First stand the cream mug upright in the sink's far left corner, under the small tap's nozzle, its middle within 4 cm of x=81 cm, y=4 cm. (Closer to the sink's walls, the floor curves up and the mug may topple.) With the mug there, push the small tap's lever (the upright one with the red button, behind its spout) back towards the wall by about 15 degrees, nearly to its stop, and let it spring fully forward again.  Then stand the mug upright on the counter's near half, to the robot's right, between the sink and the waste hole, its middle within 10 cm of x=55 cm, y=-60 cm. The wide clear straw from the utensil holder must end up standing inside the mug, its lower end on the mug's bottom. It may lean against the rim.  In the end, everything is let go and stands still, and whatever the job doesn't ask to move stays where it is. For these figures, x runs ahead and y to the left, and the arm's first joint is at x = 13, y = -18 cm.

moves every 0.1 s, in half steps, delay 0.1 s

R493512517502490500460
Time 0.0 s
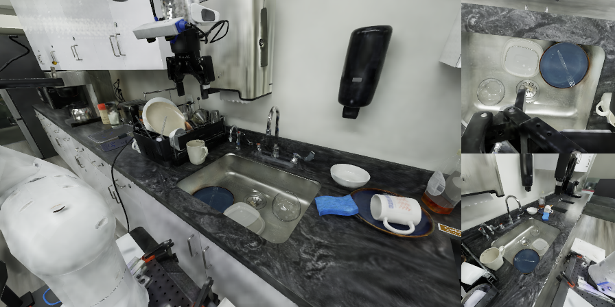C527 R476528386499600504417497556088e414475283

R489526535506480499460
R481542558508468499460
R474554573510460499460
R475548562510466499463
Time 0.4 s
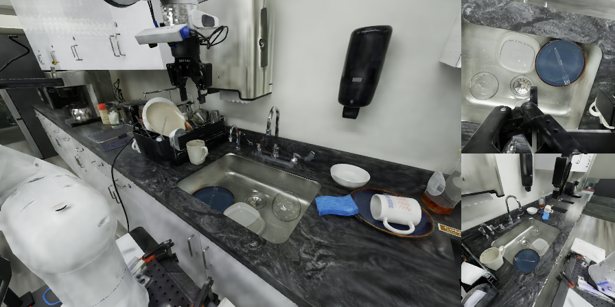C527 R474532392500600506412497546054e415474284

R476550564510464499473
R476550566512460499484
R479542556510464499494
R475546562512462501500
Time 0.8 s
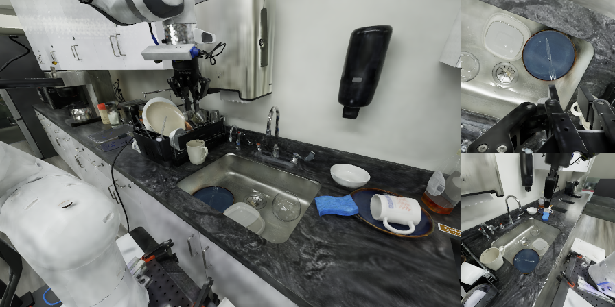C527 R471539401499599510405496530028e419473287

R474548569512460501500
R477540558512466501500
R477544562510464501500
R476548568512460499500
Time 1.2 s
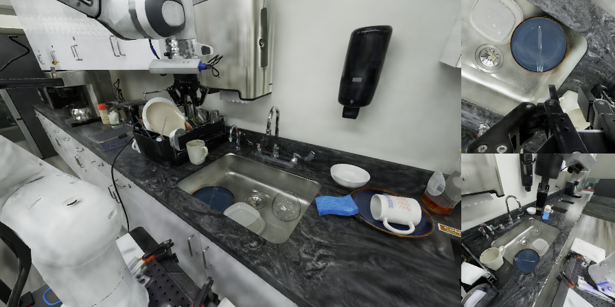C527 R468545409497599514401495515028e421472290

R479540558510464501500
R477546562512462501500
R478548568512460501500
R481540558512466501500
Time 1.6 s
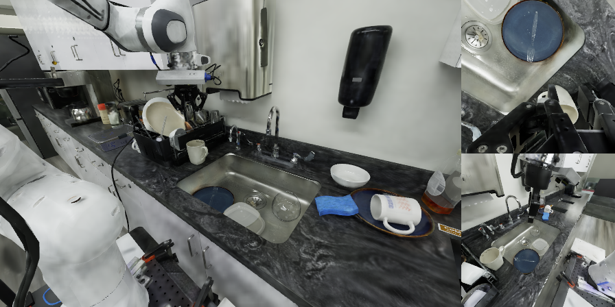C527 R465552419495598518400496495028e425471296

R479544562512464501500
R478546568512460501500
R481540560510466501500
R480544564512464501500
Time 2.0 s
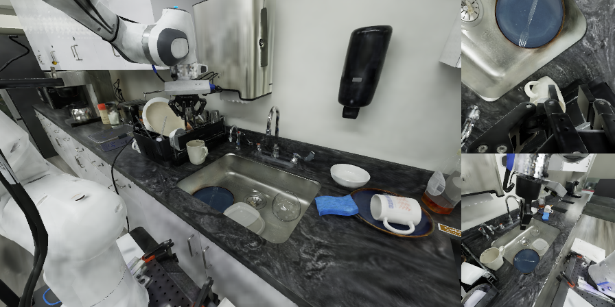C527 R461559427492597521403497478028e428470303

R480546572512462501500
R484536566512466501500
R482540572512464499500
R481544576512462499500
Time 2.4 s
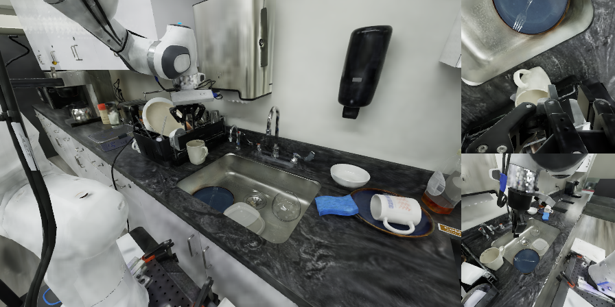C527 R458566435488596524408498462028e431470311

R480542572510466499500
R479550574510466501500
R479554576510466501500
R480556574512466501500
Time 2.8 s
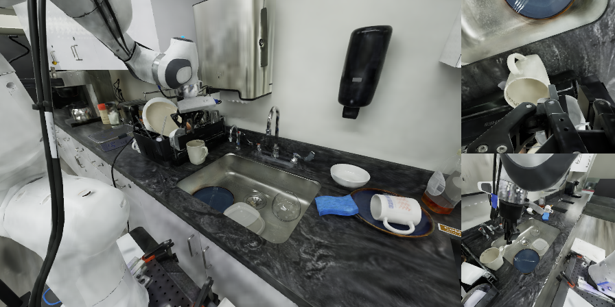C527 R454574444485596525415500447028e434471320

R487540559510474499500
R489536553508480499500
R488528547508482499500
R486526543508484499500
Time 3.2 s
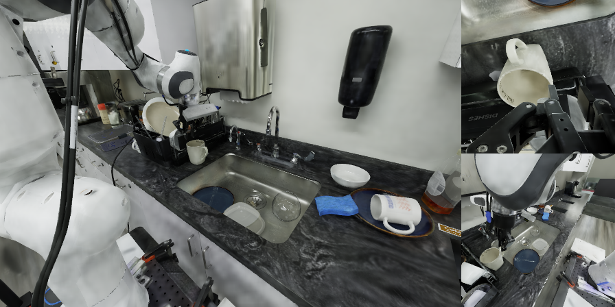C527 R452581450482595526422502438028e436473328

R487524539508486499500
R489520535506488499500
R491516531506490501500
R491512529506492501500
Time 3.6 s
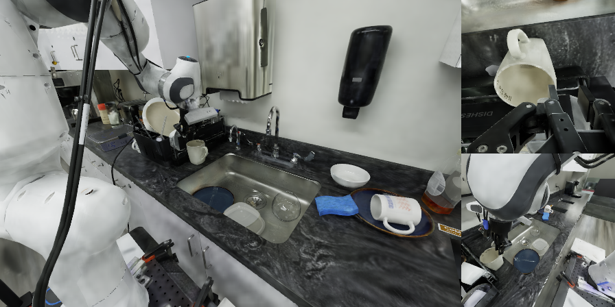C527 R451585454481595526425503434028e436474332

R492510527506492501500
R492510525506492499500
R492510525506492499500
R492504521506494499500
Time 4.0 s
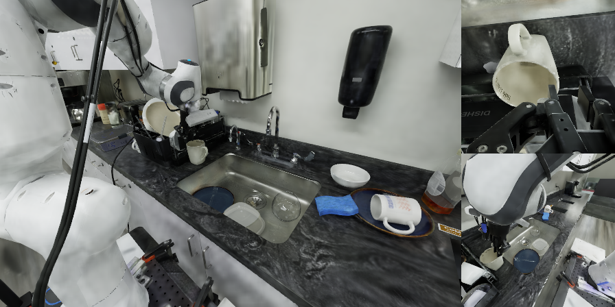C527 R450588456480594526427504432028e437475335

R494500519504496500500
R495496516
R497496514
R499496512
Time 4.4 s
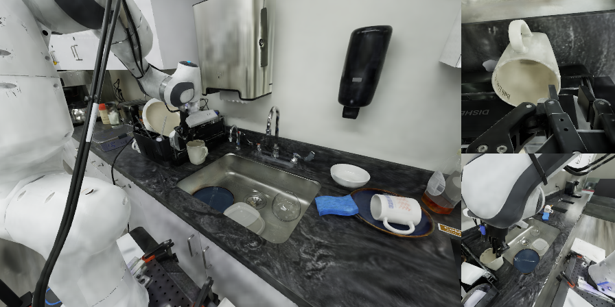C527 R450588457480594526428504431028e437476336

R499496510
R499496508
R499498506
R498500504
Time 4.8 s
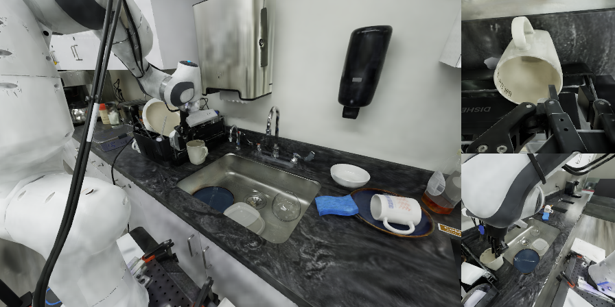C527 R449588458480594527428505430028e437476336

hold
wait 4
R496518504
R491536511
R487550513
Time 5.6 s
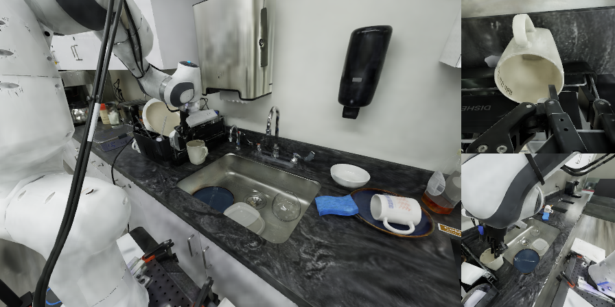C527 R449589459480594528428505430028e437477338

R487556515
R487550513
R491540513
R493530511
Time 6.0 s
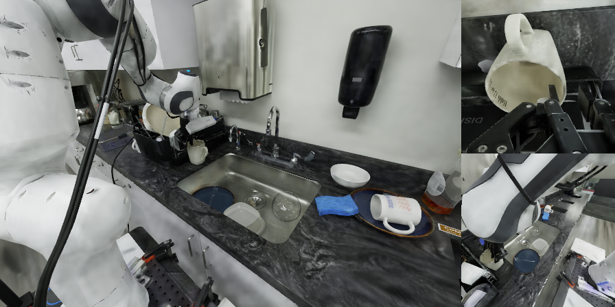C527 R447596460480594527428505430028e438478342

R495522510
R495518509
R495516509
R493518509
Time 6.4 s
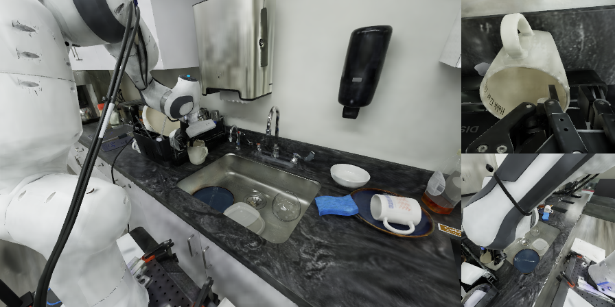C527 R447600461480594527428505430028e438480345

R495516507
R495512507
R496506504
hold
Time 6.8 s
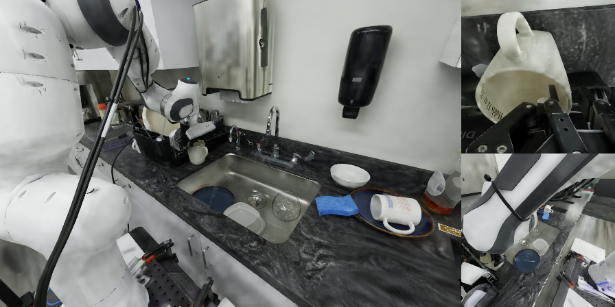C527 R446602462480594527428505430028e438481346

hold
hold
hold
R500500500500498502473
R500500500500498502473
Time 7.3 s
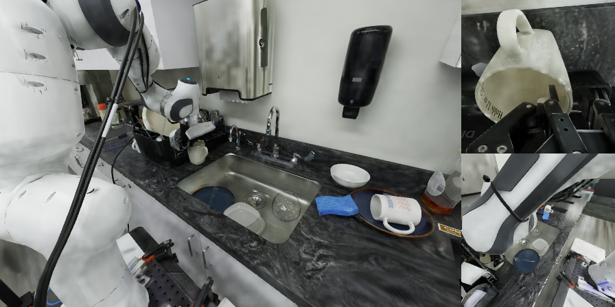C527 R446602462480594528429505430025e438481346

R502500498500500500475
R502500498500500500486
R502500498500500500493
R500500498500500500493
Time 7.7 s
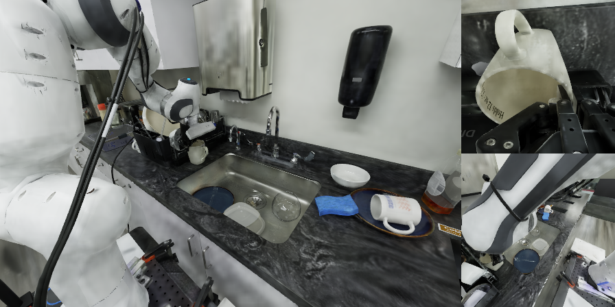C527 R446602463479594528429505430008e438481347

R500500498500500500493
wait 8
R506488495
R509476493
R535464483
R560454475
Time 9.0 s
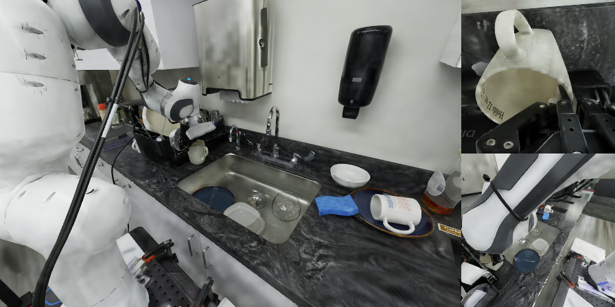C527 R447602463479594528428505430008e439481346

R583454466
R595456461
R583464464
R579470465
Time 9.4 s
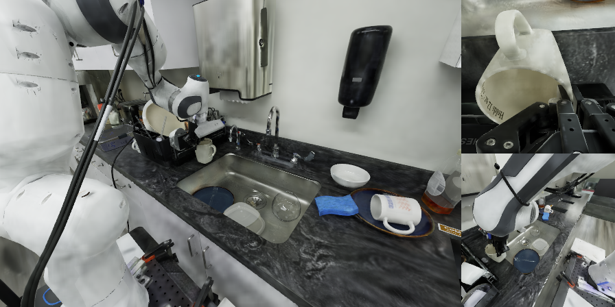C527 R460599459480594528428506431008e442480344

R575472465
R566472470
R572480474
R576486479
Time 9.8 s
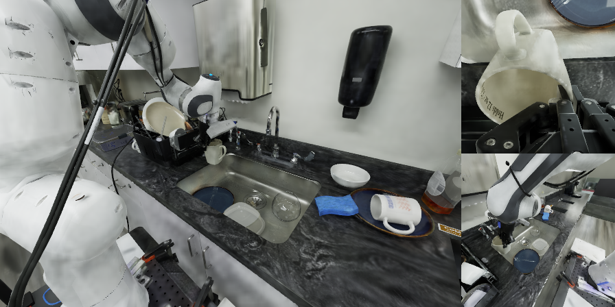C527 R471599454481594528428506430008e444480342

R571490486
R564514500503498506493
R554538517505498506493
R547556528505498506493
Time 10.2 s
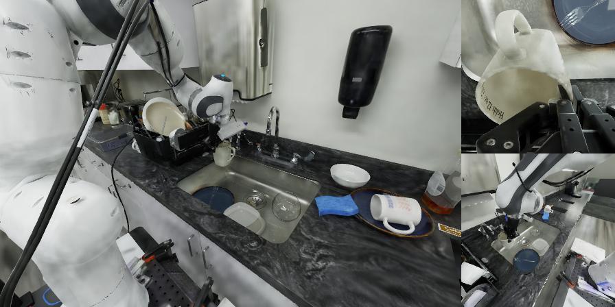C527 R481602451480594528428506430008e448481344

R538570539506500503493
R533576549508500501493
R527578554510500499493
R523580556510500499493
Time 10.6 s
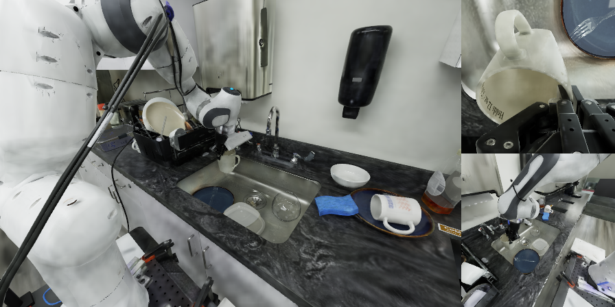C527 R485614454478593529429506430008e453487350

R523580556510500499493
R521562550508500501493
R520562548506500501493
R520562548
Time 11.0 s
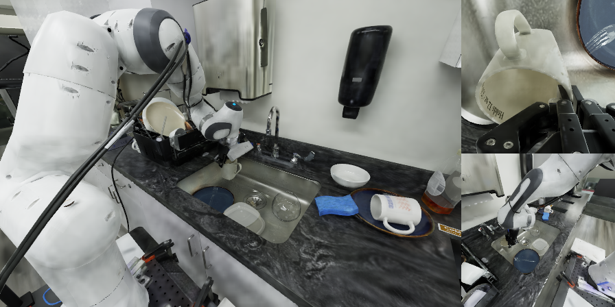C527 R487627458478592531429507430008e457495358

R518558545
R514554539
R511542533
R510528527
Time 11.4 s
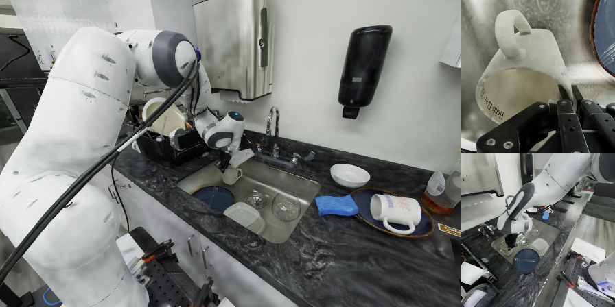C527 R488637461478592531429507430008e460501363

R510514521
R509502513
R507502507
R506502503
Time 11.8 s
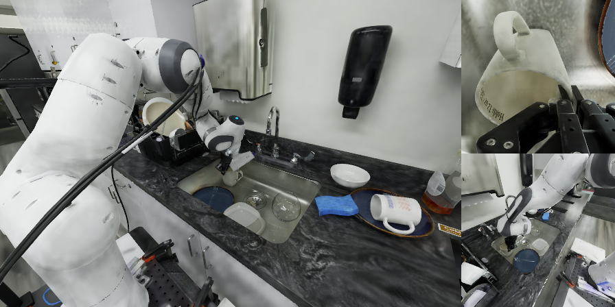C527 R488639462478592532429507430007e462503364

R506502503502502498520
R504502504502502498520
R504502504502502498519
R502502502502500500509
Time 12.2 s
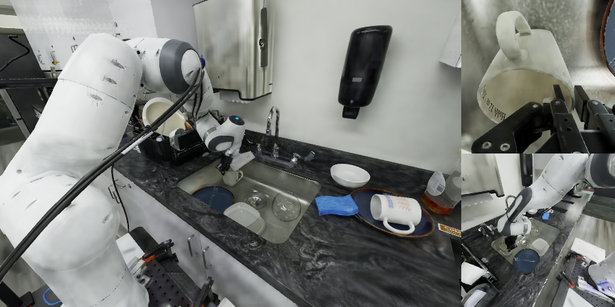C527 R489639462478592533429508430022e462503364

hold
hold
hold
hold
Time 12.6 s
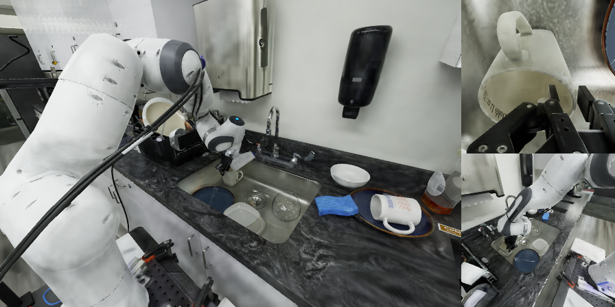C527 R489639462478592533429509430027e462504364

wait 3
R502476496
R505454490
R497414488500504496500
R487380485499508492500
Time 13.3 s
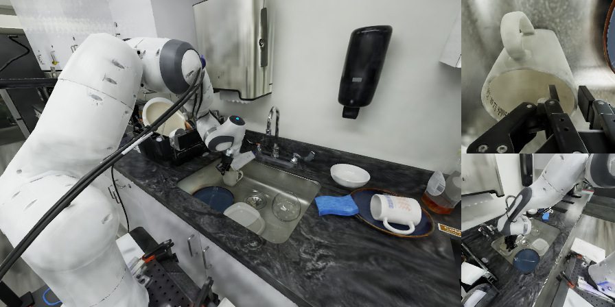C527 R490637463479591535429510431027e461501362

R468356483499512486500
R452342482496516482500
R444340481496520478473
R440344479496522476473
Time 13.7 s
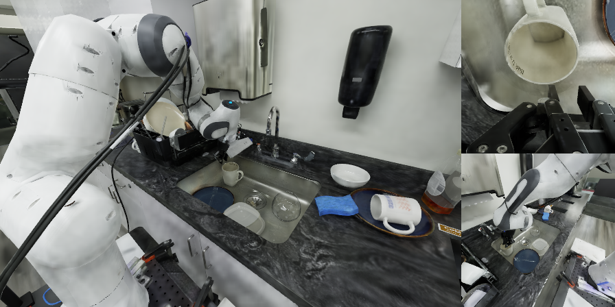C527 R486616466487592538427517434024e453492356

R442348477496524476476
R446352477498526476486
R463394473499520484500
R479438472499516492500
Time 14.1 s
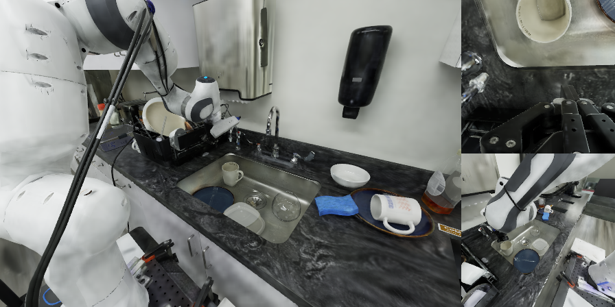C527 R478595467501592538424526440000e442482347

R497476470498512496500
R508496475496510498500
R506500481496508498500
R503496486498506498500
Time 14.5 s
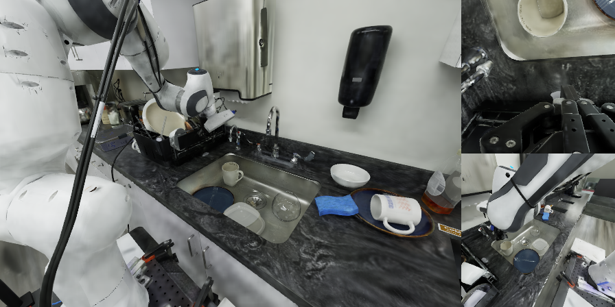C527 R477593464503592538422526443000e440479343

R499494490
R497492492
R497494494
R498496496
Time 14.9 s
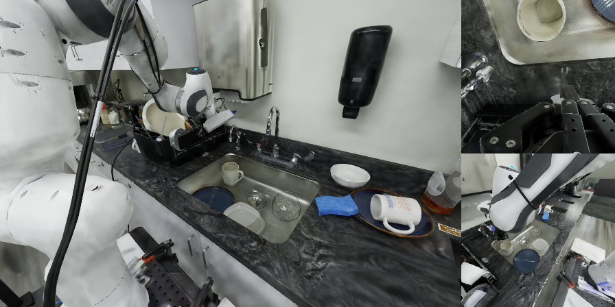C527 R477592463505593537421526444000e439479343

hold
hold
hold
hold
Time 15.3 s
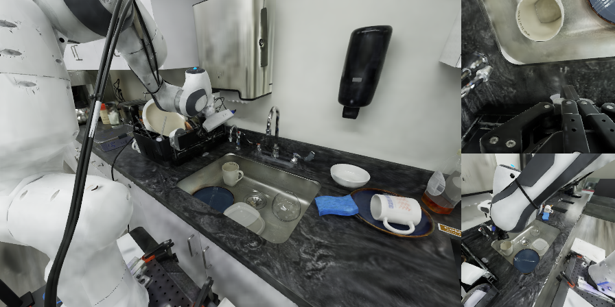C527 R477592463505593537421526444000e439479342

R502500504e500502504
R503502506498500498500e501504506
R503502510497500494500e501504510
R501504516495502492500e499508514
R502504524493502489500e500510520
R503506532493504487500e500514528
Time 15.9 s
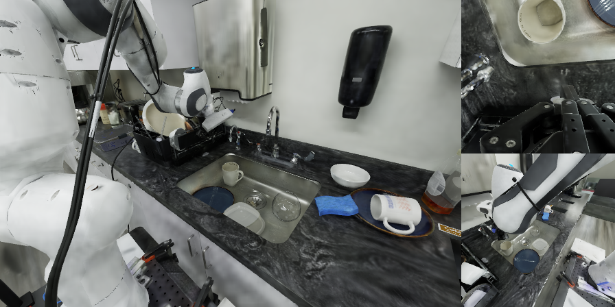C527 R477592463507593536422528444000e439479342

R507508537492506483500e499518536
R512512541492506481500e500522542
R516514545492508477500e500526546
R520514548492510473500e498528550
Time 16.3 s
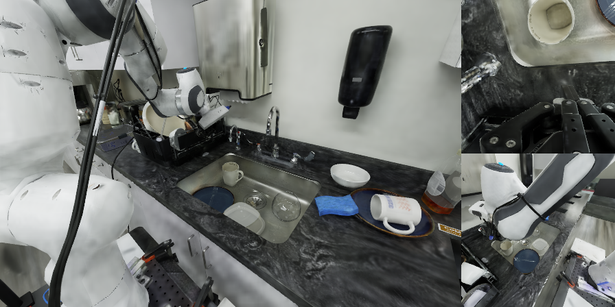C527 R477592467518592534425536445000e439480345

R525510554495510470500e499530552
R527508558497510468500e497532553
R531504559501512466500e495534553
R534502561505512465500e495534553
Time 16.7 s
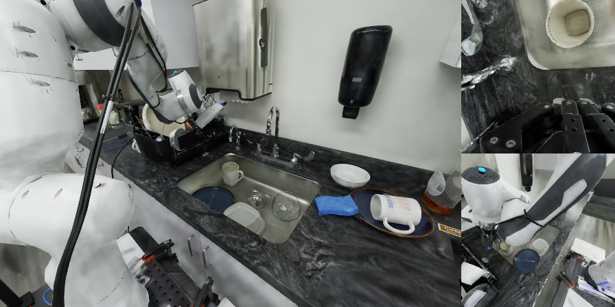C527 R479591472534588533429547447000e438483349

R534498565509510465500e495536553
R534494567511510465500e492536551
R532490569515508465500e492536549
R530488570517508464500e492536549
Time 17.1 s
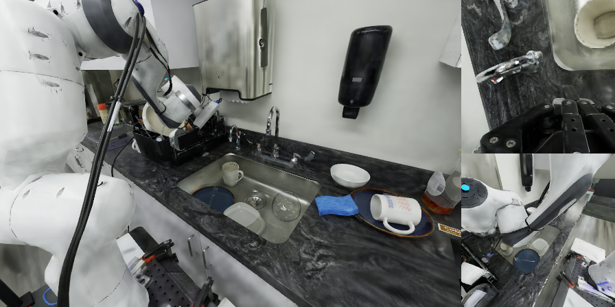C527 R482590480549579537437562453000e437486354

R528486568519506466500e492536545
R526484566519506470500e492534543
R524484564520504474500e492534541
R519484559518502476500e491532537
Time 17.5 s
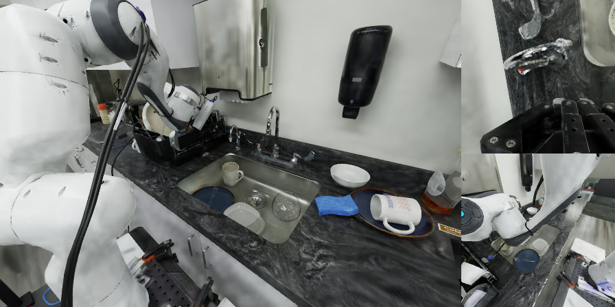C527 R484587487560566545447575460000e436489358

R517486553514502481500e493528533
R514490543513502485500e495526529
R513496535509504487500e496522524
R514500525505504491500e498518520
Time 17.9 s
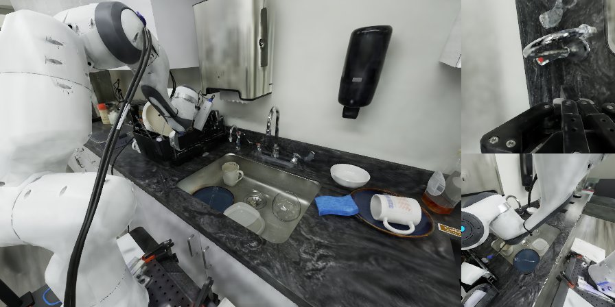C527 R485584492564559550453581464000e435490360

R514504519501504494500
R511504515502504496500
R511504513500504496500
R511506513500504496500
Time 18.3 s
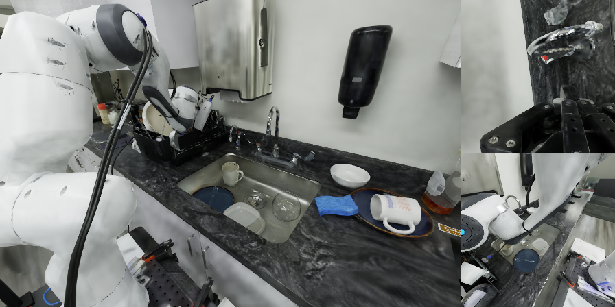C527 R485584493564558550454582466000e435491361

R511506511500504496500
R509506511
R505506508
R503504506
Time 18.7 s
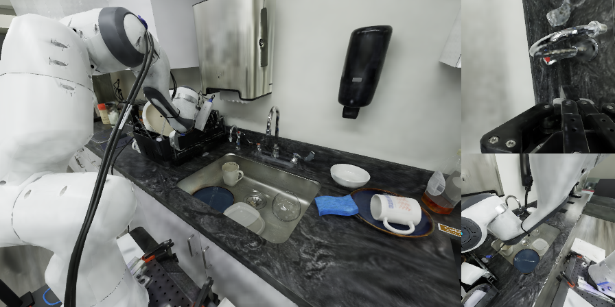C527 R487584494566556550455583466000e435492362

hold
hold
R498498496
R498498496
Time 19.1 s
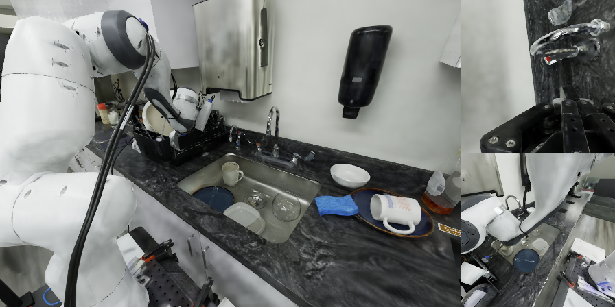C527 R487585495566556549455583466000e435493363

R498500496
R498500496
R498500496
R498500496
R498498496
R498498496
R500498496
R500498496
R500498496
R500498496
R500498496
R500498496
R500500496
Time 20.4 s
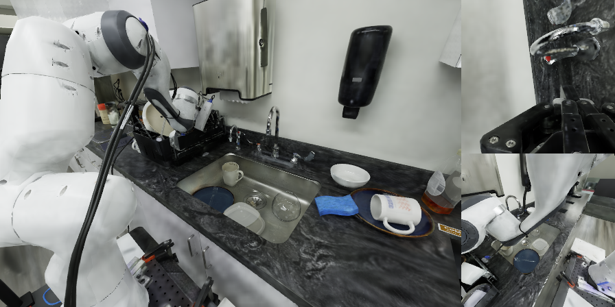C527 R487584495566556549455583467000e435493363

R500502496
R500502496
hold
hold
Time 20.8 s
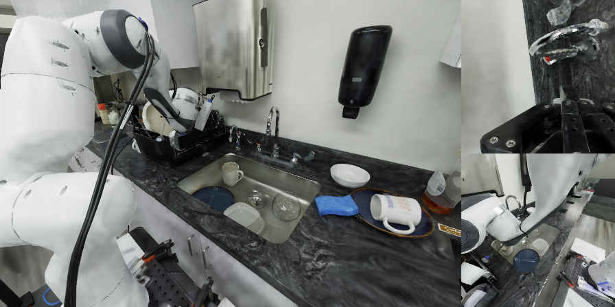C527 R487585495566556549455583467000e435493362

hold
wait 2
R511508511500502498500
R522516522
R535530537502504498500
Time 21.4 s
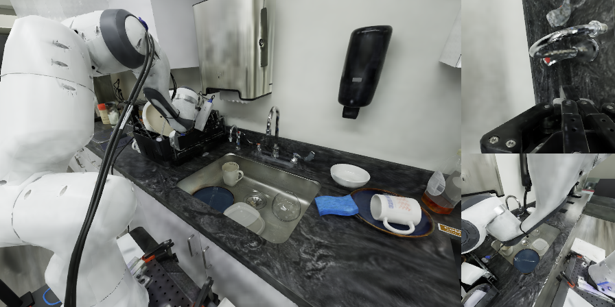C527 R487585494567556549455583467000e435493363

R549544552502506498500
R558554563502506498500
R562558569502506498500
R562556567
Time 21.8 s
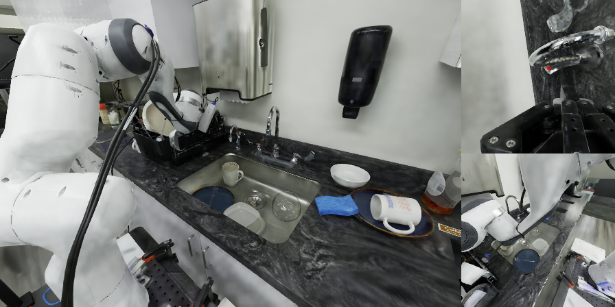C527 R494590498569556546453583469000e437498367

R560552563
R557546557
R551542552
R536534547
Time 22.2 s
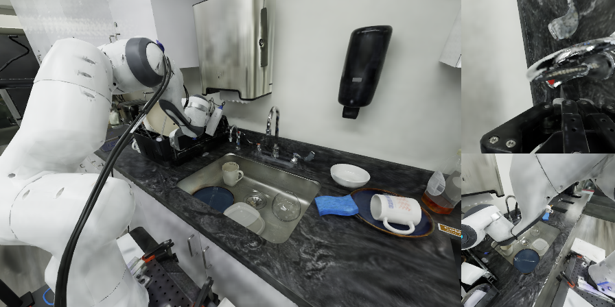C527 R502595502571555544454583470000e440505372

R526530548502494500500
R520528548502494500500
R516526547502494502500
R514524547502494502500
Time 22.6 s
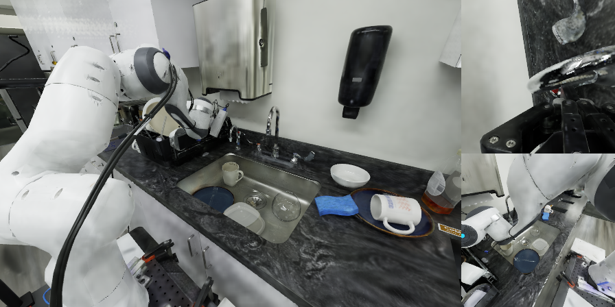C527 R505598505571555544454584470000e442510375

R518522545502494500500
R517520539502494500500
R515522537502494500500
R511522537502494502500
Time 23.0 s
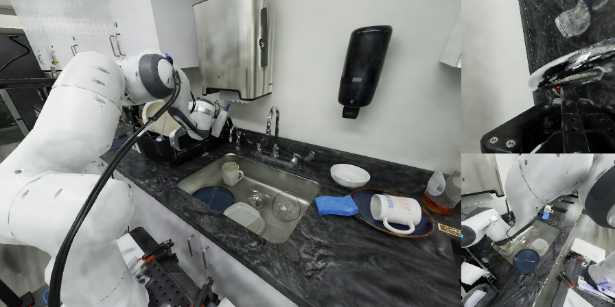C527 R507599507571555544454584470000e443513377

R507522536502494502500
R505520536502494502500
R503518532500494502500
R502518528500494502500
